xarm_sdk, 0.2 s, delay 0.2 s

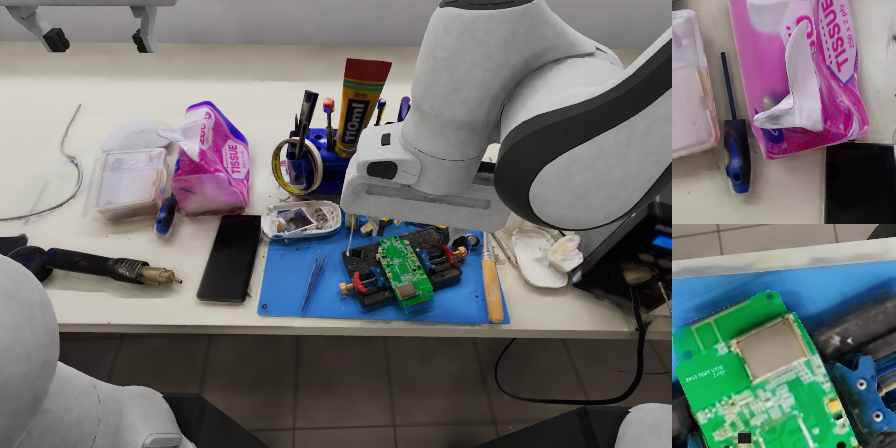R 260 -30 88, -8 5 -100, 10 99 4, 77. L 325 310 309, -2 -1 -100, 0 -100 1, 78. Camera -29 63 485, 60 2 -80, 3 -100 0
right.set_servo_cartesian([259.6, -30.3, 87.8, 177.5, -5.0, 174.2])
right.set_gripper_position(841)
left.set_servo_cartesian([325.0, 309.8, 309.0, 179.4, 1.0, -0.1])
left.set_gripper_position(850)

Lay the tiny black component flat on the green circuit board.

right.set_servo_cartesian([260.2, -44.3, 98.9, 179.8, 0.1, 173.8])
right.set_gripper_position(849)
